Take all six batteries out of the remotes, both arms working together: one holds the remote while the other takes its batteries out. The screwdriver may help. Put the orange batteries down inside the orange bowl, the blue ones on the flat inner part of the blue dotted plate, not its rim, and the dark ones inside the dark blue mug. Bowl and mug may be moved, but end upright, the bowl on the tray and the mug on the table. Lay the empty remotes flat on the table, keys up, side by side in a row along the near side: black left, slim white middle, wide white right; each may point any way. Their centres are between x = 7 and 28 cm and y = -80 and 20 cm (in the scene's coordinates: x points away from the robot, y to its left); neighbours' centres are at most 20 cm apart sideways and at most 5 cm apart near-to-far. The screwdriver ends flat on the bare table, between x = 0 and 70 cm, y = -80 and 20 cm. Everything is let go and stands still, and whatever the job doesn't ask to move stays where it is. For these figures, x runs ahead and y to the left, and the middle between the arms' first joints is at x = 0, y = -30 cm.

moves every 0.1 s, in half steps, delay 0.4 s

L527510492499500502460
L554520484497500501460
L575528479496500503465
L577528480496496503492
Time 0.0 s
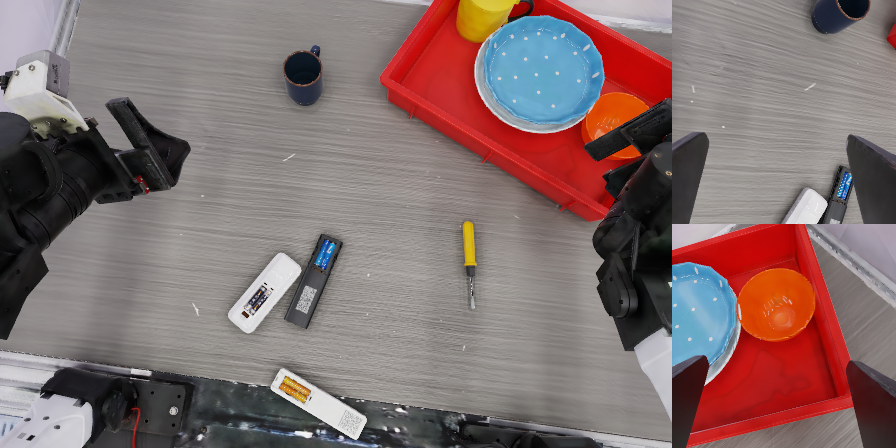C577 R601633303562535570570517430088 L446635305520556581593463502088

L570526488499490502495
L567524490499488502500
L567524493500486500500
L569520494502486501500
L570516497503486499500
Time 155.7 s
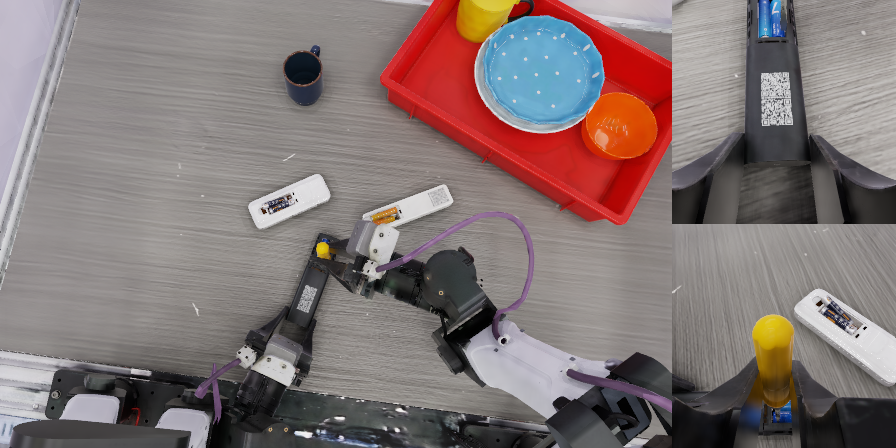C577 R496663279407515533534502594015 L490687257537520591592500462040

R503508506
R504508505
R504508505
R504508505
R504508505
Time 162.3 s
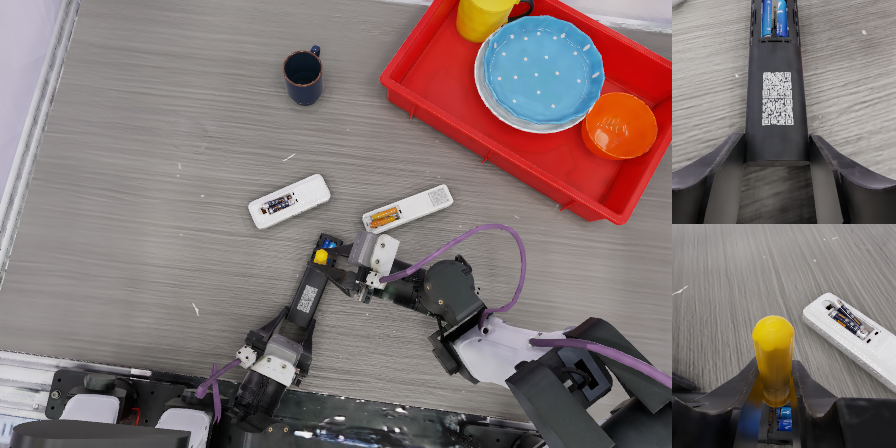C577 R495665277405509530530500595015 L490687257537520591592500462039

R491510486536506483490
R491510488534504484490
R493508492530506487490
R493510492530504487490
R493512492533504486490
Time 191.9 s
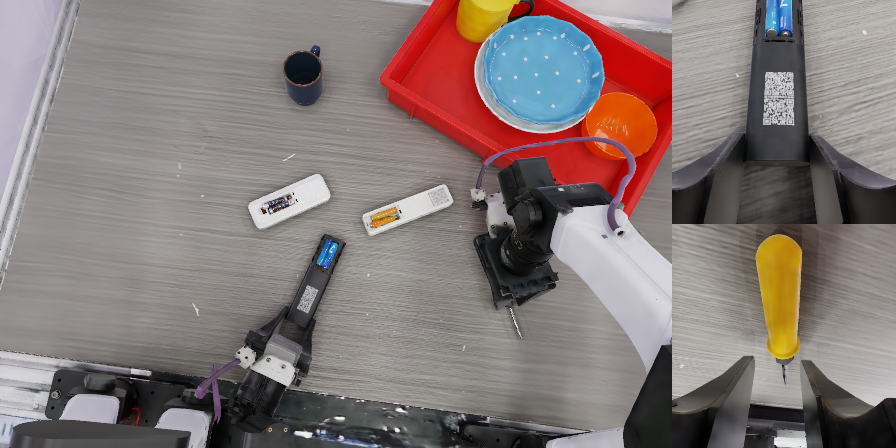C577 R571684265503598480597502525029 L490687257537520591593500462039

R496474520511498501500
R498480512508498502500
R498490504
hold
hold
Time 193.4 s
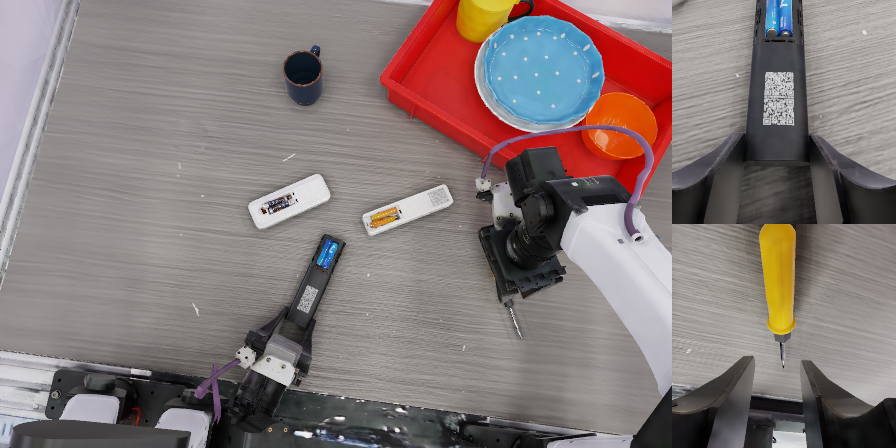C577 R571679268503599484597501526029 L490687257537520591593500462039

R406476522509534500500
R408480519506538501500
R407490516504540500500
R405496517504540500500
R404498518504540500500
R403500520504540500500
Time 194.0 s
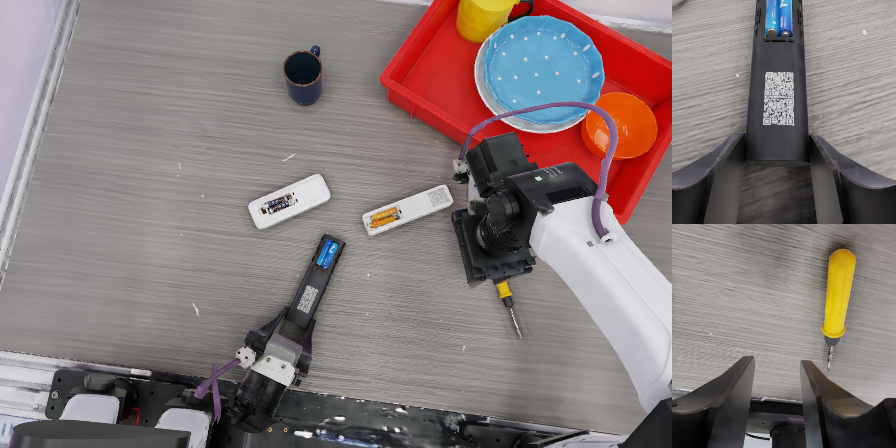C577 R557673273503600493598499518029 L490687257537520591593500462039

R404500523507540499500
R405502524507540499500
R406504522508540498500
R409506526508540498500
R411508527509540496500
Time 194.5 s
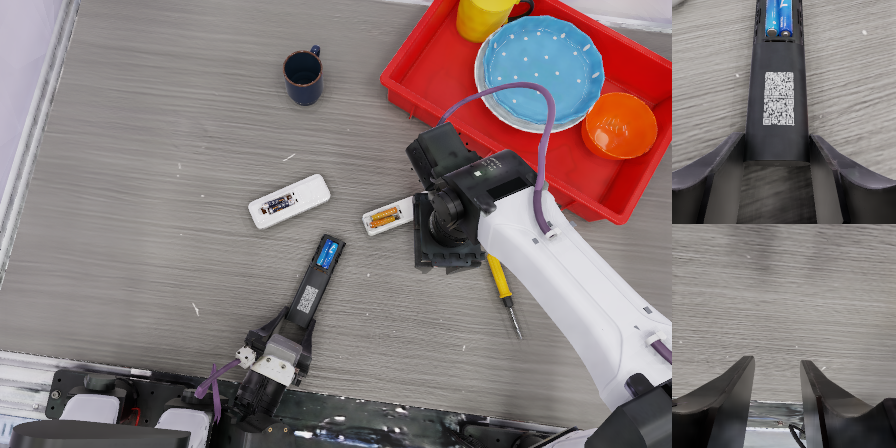C577 R539671276501600498600499500029 L490687257537520591593500462039

R413516526509538496500
R420520525508536493500
R432524520508534493500
R446522521507530495500
R467518514506524494500
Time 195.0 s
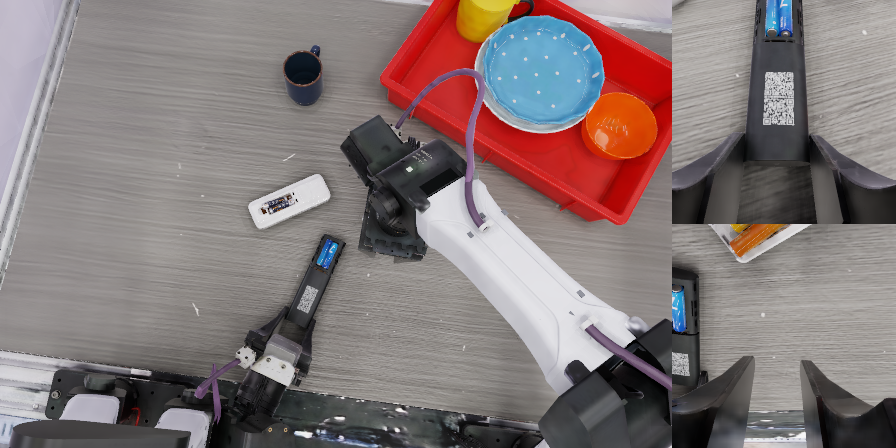C577 R521670281499600504598502483029 L490687257537520591593500462039

R475520514506520494500
R480524512504516493500
R481528510503514495500
R482528508503512495500
R484526509505510496500
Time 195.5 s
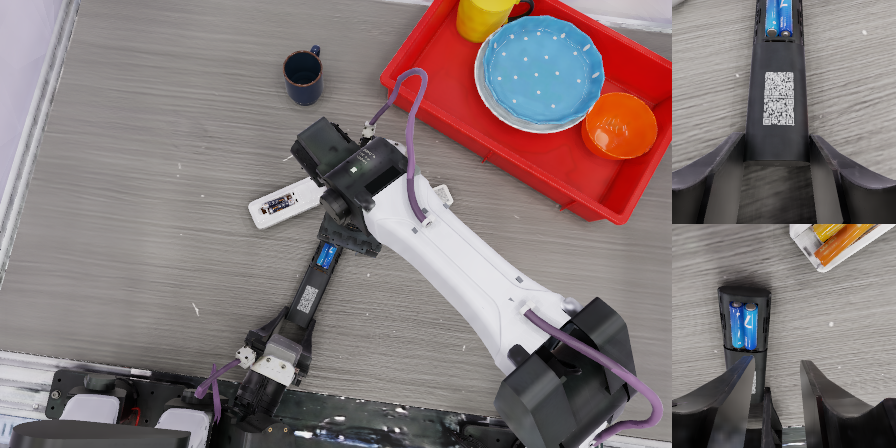C577 R509672283501600508595502469029 L490687257537520591593500462039

R480524512506510497500
R479524514506508497500
R479524514506508497500
R483520516505508498500
R488516514505506498500
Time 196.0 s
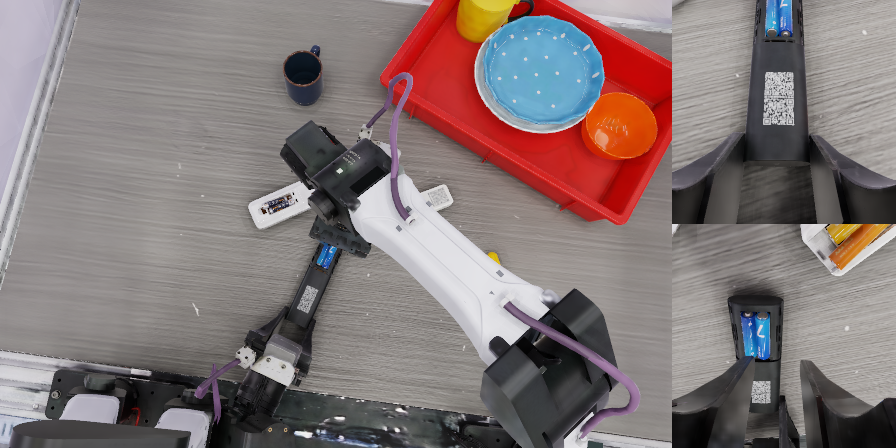C577 R507675283503600508593500464029 L490687257537520591593500462039

R490512515505506498500
R491512513505504498500
R491512513505504498500
R492514511505504498500
R493512510
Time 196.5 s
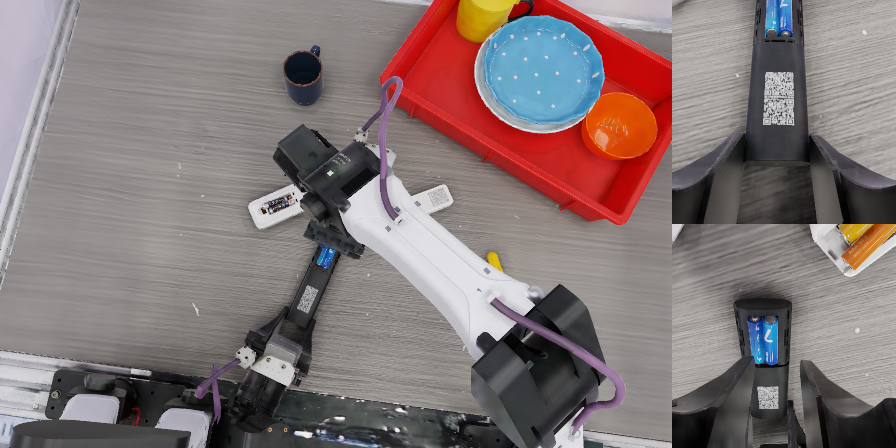C577 R505676283504600508593500462029 L490687257537520591593500462039

R493508508
R495502504
hold
hold
hold
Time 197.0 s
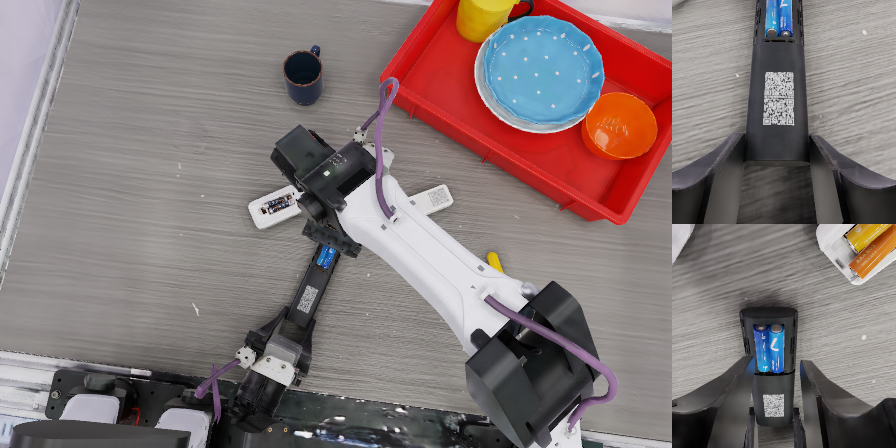C577 R504678285504599510592500461029 L490687257537520591593500462039

hold
R496510498
R491522495
R492528493
R495532493
R502532492
R507534490
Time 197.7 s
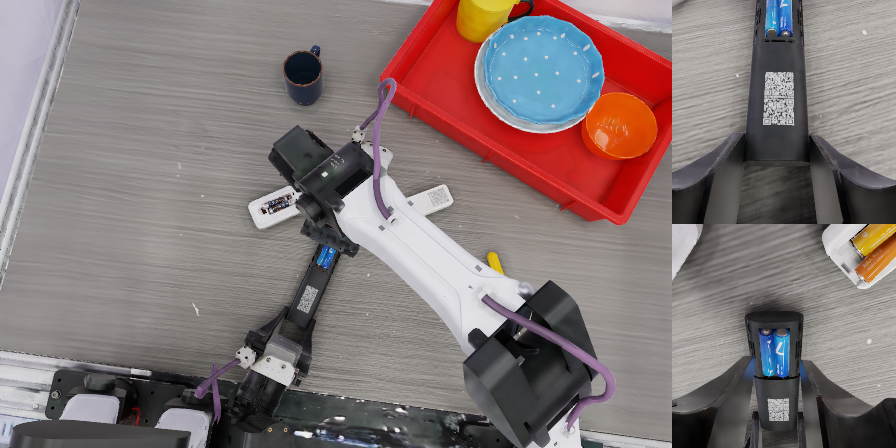C577 R503678285504599511592501460029 L490687257537520591593500462039

R511540488494500494500
R512542486494500494500
R512534486494500494500
R513526484496500495500
R513524484496500495500
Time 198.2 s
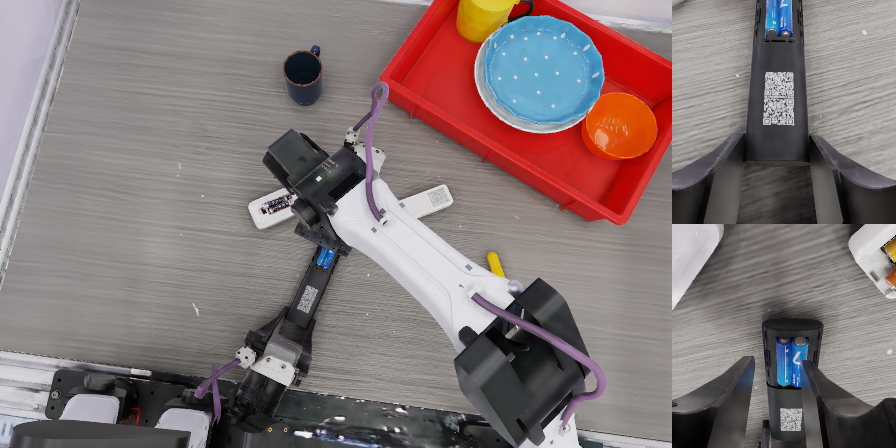C577 R501681286502599513592503461029 L490687257537520591593500462039

R513522484496500495500
R513522484494500494500
R513520484494500494500
R513518484494498494485
R512514486496498495485
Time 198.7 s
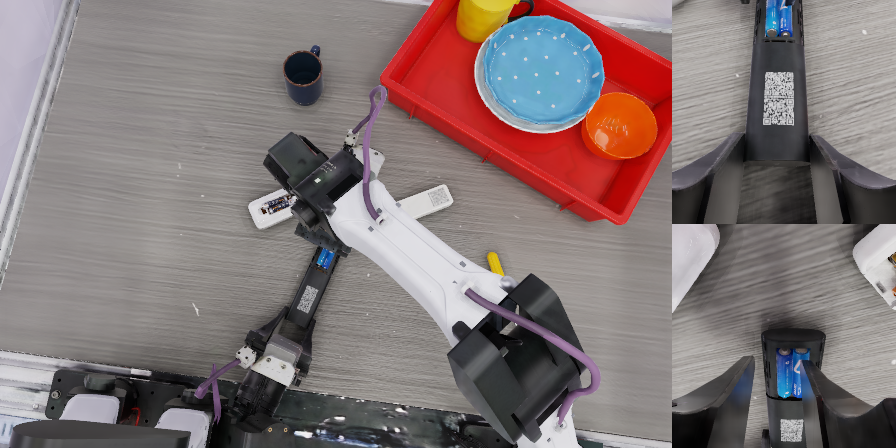C577 R501683286503599513592503461029 L490687257537520591592500462039

R509512487495498497488
R503512490
R503512490494498499500
R503512490494498499500
R505512491494498499500
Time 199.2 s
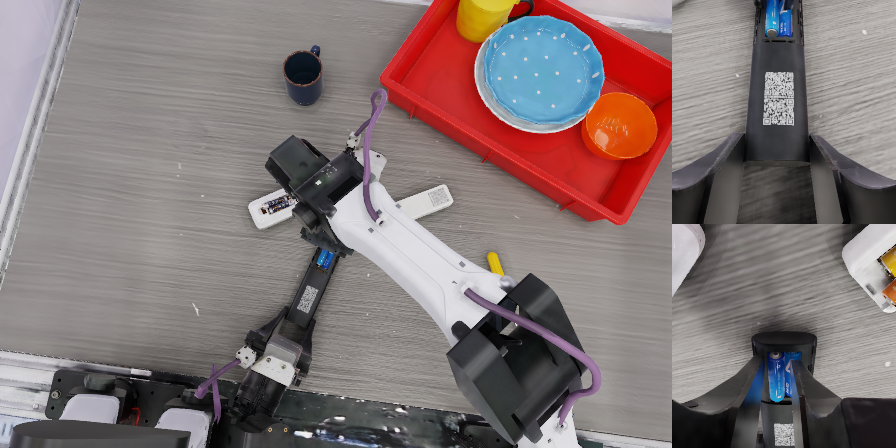C577 R502684286504599513592501460016 L490687257537520591592500462039

R505512491494498499500
R505512491494498499500
R505512491
R505502491
R503494490
R504482488
R501472489
R500456487
R500440484
R499442486
R493446496
R488450505503500506500
R486452509505500507500
R484452512506500510500
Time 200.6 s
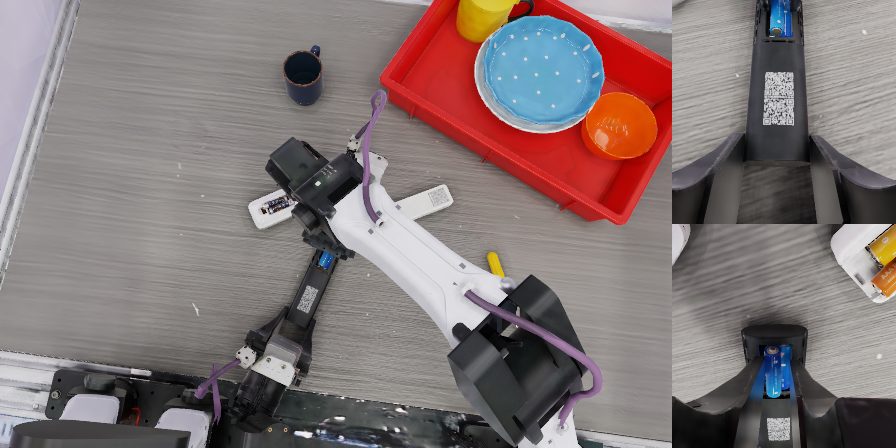C577 R503683284506599510592498461015 L490687257537520591592500462039

R483454514506500510500
R484458512506500510500
R491466509505500507500
R496476503
R499482502
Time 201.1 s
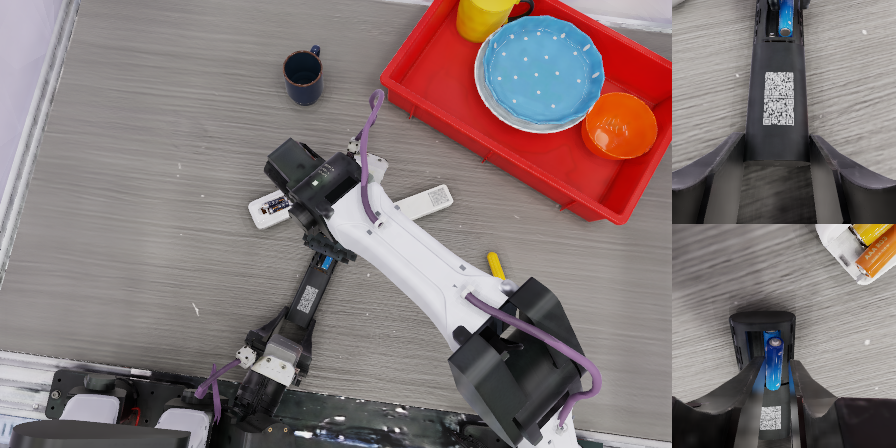C577 R503681282508599508592496461015 L490687257537520591592500462039

R498488504
R498496504
hold
R501504503
R502504501
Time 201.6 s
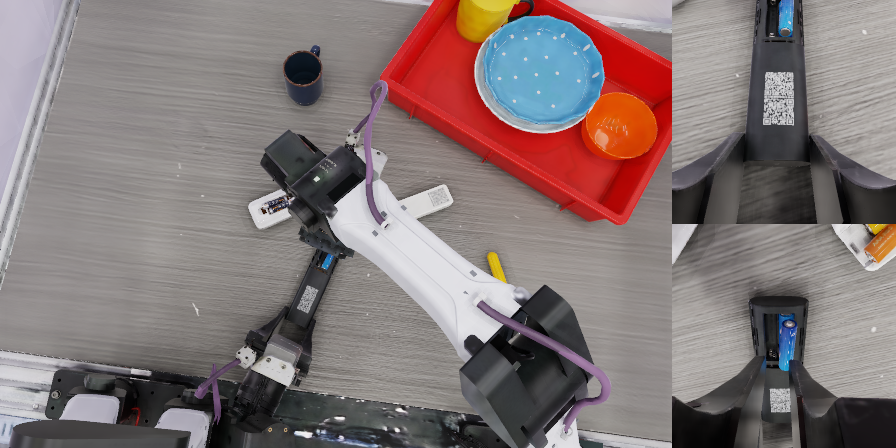C577 R502677283505599511592500461015 L490687257537520591592500462039

R500504500
R502504501
R500504500
R500504500
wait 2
R505514491500508500500
R508522481498512499500
R509524480498514499500
R506522485500510500500
R499520493502506501500
R497520494
R497520494
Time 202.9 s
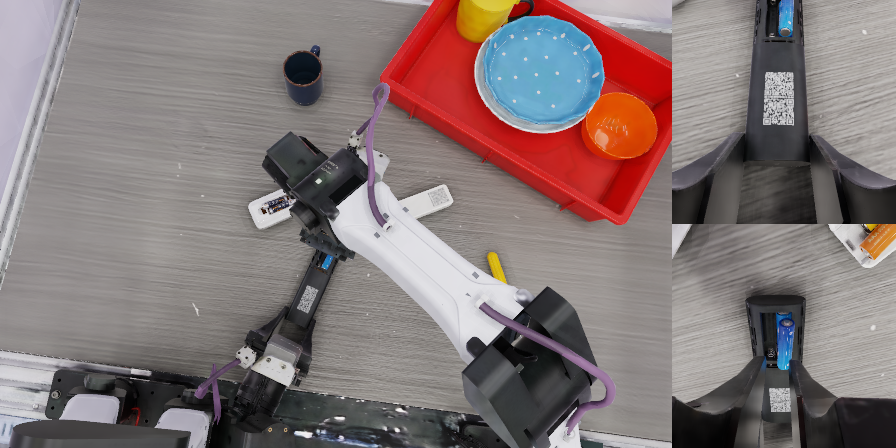C577 R503678282505599510591499459015 L490687257537520591592500462039

R498518495
R498518495
R498520495
R501522494
R502526492
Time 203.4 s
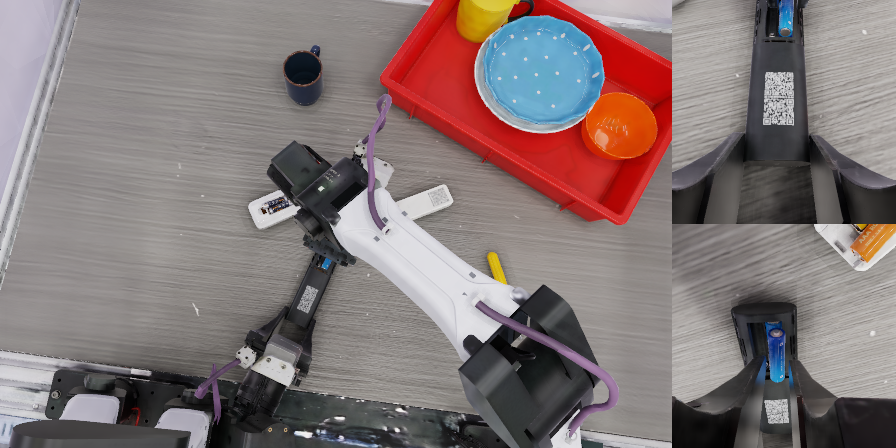C577 R503681281505599510590499456015 L490687257537520591592500462039

R503524490
R503520490
R503518490
R503516490
R503516490
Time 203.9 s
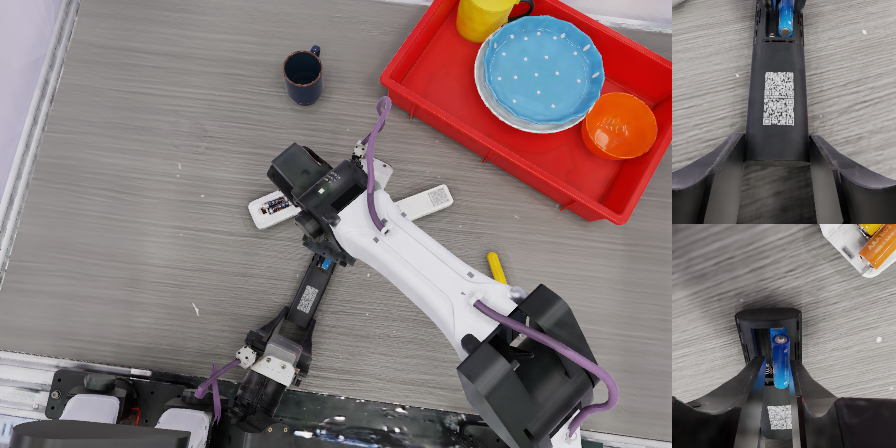C577 R503682282504599511590501456015 L490687257537520591592500462039

R503516490
R502514492
R500510496
R501506498
R503506499
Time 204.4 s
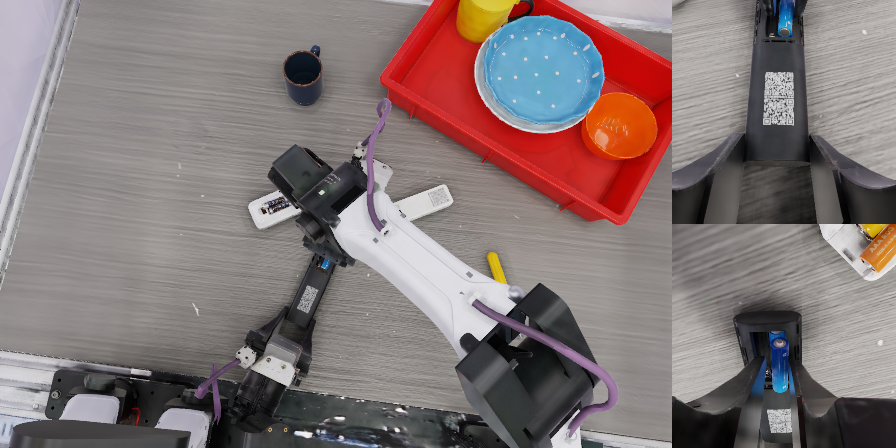C577 R503683281504599511590501456015 L490687257537520591592500462039

R503506499
R503506499
R503506499
R503506499
R503506499
R503506499
R503506499
R503506499
R503504499500500500485
R503504499500500500485
R499504502500500500491
R499504502500500500492
R499504502500500500492
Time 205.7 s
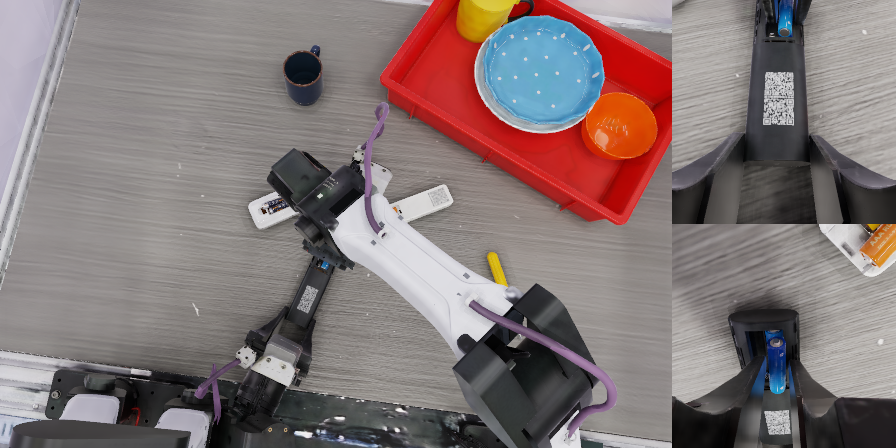C577 R503684280505599510590500456012 L490687257537520591592500462039

R499504502
R499504502
R497496501
R499486502
R497476501
R498464499
R495450497
R493434496
R492436498
R494444499
R498454499
R500458500
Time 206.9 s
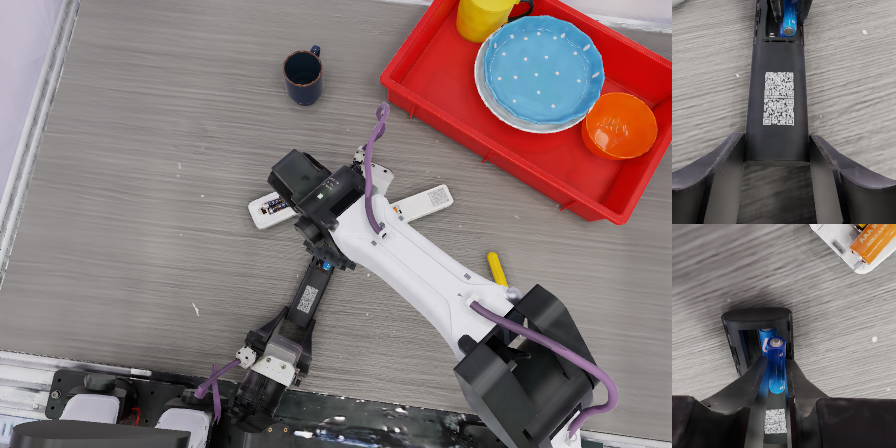C577 R503683280506599510590499456009 L490687257537520591592500462039

R496458503
R495458504504500505492
R495460504504500505492
R495466504504500505492
R496474503
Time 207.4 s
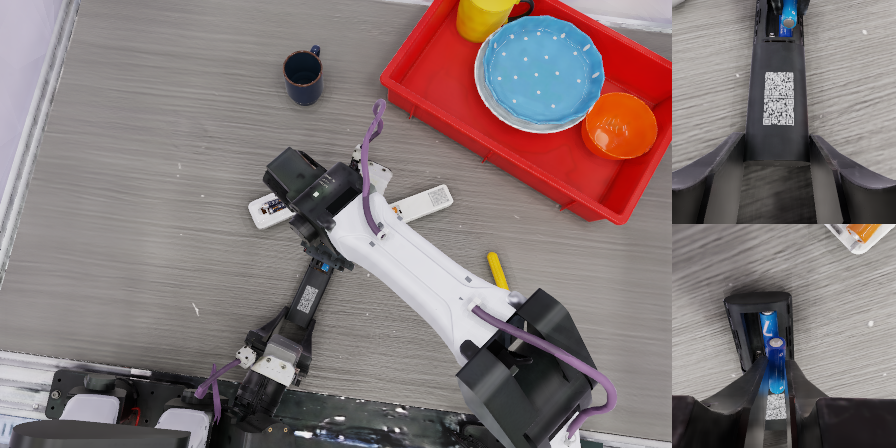C577 R503681279507599509590498456009 L490687257537520591592500462039

R497484501
R500496500
hold
R500506500
R500506500
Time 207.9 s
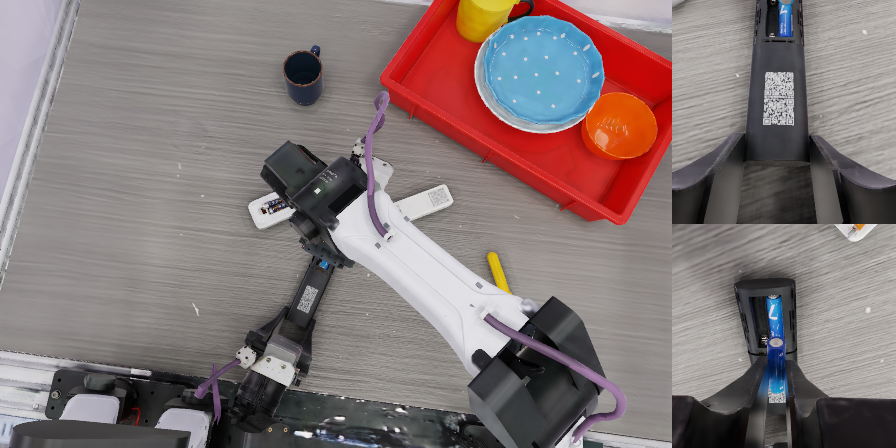C577 R502676280505599510590500456009 L490687257537520591592500462039

R500506500
R500506500
R500506500
R500506500
R500506500
R500506500
R529484522504496497492
R556462544508494498492
R583442565512490495492
R599424581518490496492
R599418578519488494492
R586422569517484493492
R569434558515484492492
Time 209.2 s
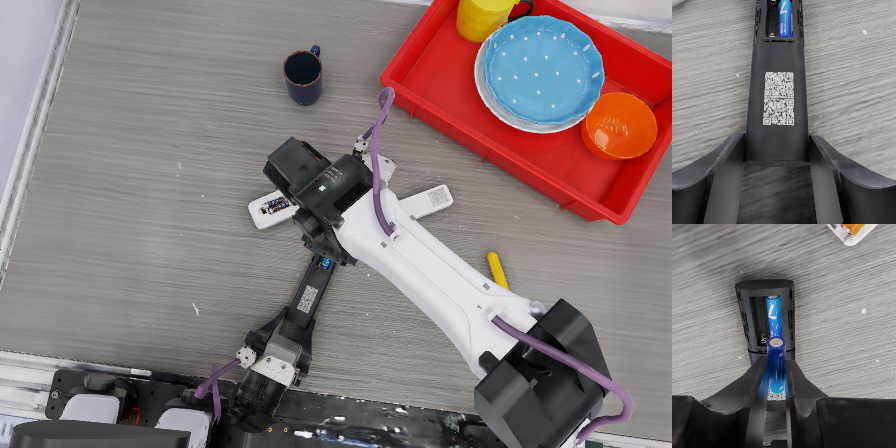C577 R505674282505599511590501457009 L490687257537520591592500462039

R568446555514484491492
R574454556514484491492
R576454557515486494492
R579454563517486493492
R578452570521486495492
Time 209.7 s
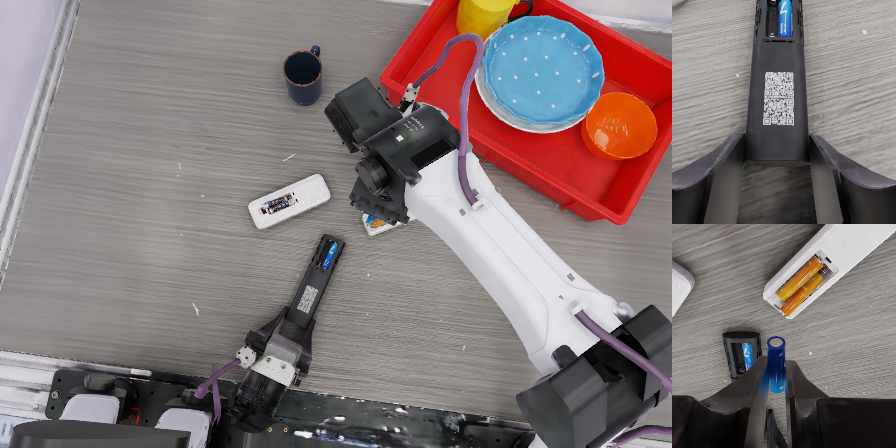C577 R520663295505598520592503460009 L490687257537520591592500462039

R570456572521486495492
R570458576522486496492
R571458579524486497492
R569462578522486496492
R571464579522484496492
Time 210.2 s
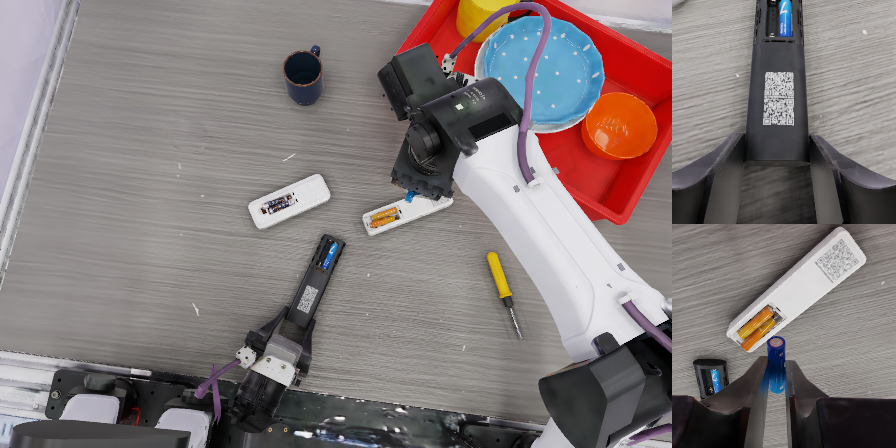C577 R533659303508597524594501465009 L490687257537520591592500462039

R571464584524484497492
R565470581522484496492
R567478582522484496492
R566482584520484497492
R562492583519484499492
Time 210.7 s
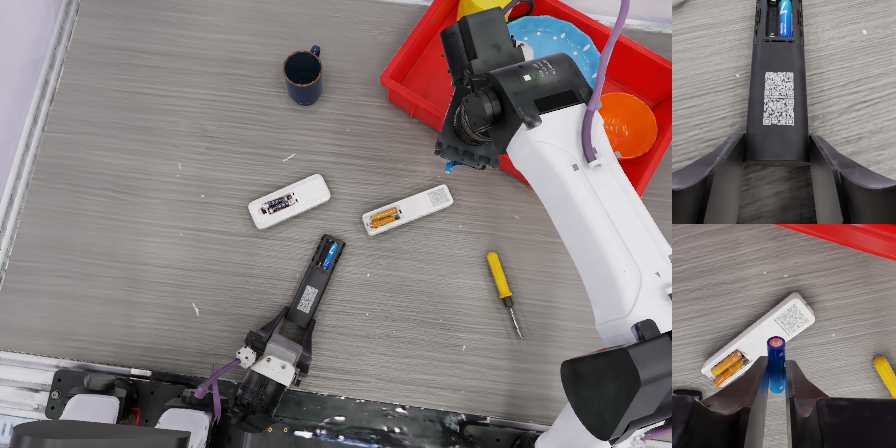C577 R547655314508595532595502470009 L490687257537520591592500462039

R564498584517484498492
R565504585517484498492
R562502583517482498492
R565508585519482499492
R567514586520482497492
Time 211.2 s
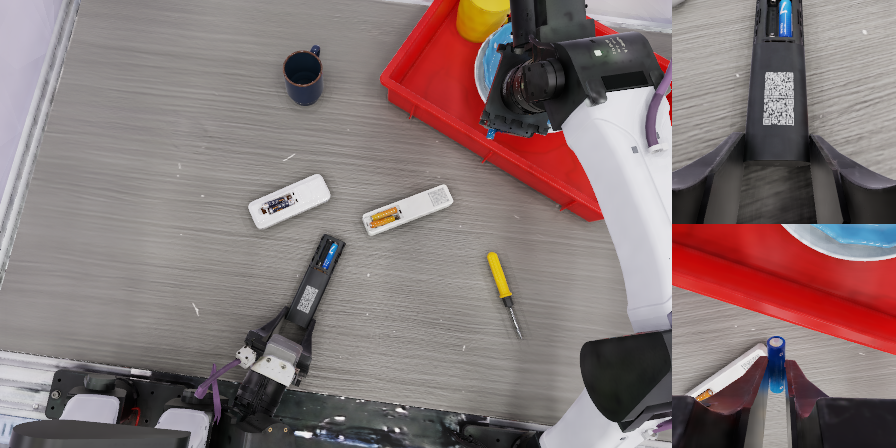C577 R561650325509591541597502475009 L490687257537520591592500462039

R562518583520484497492
R563524586520484497492
R562522588522484498492
R560520587522484498492
R545512572519486499492
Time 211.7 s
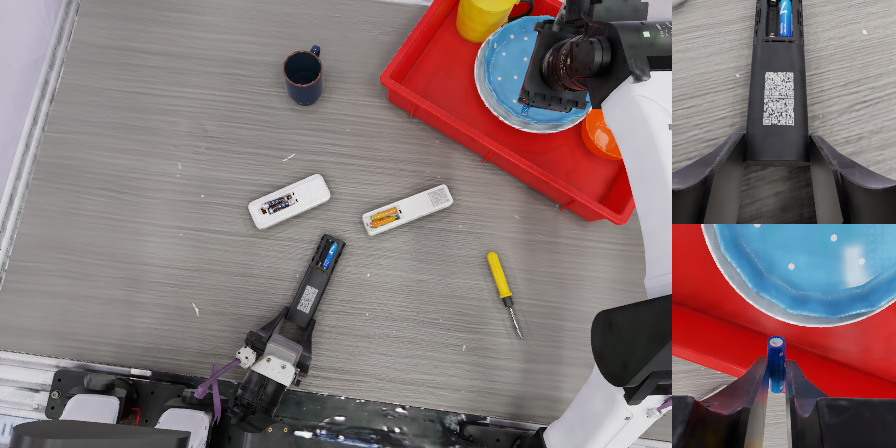C577 R574652335508588547598501481009 L490687257537520591592500462039

R538510564519488499492
R530506557516488500492
R528506558516488500492
R531508556516490500492
R531510548513492500492
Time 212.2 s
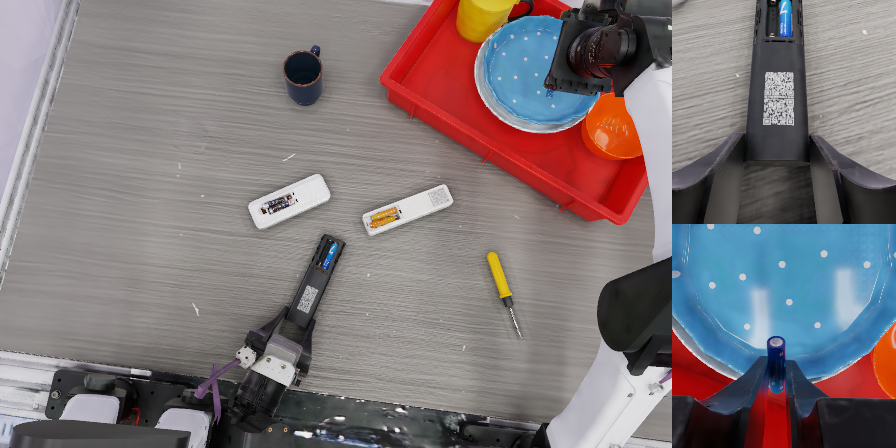C577 R585657344507585552599500485009 L490687257537520591592500462039

R526508544513492500492
R522506544513492500492
R520504543513492500492
R520504543513494500492
R521504541513494500492
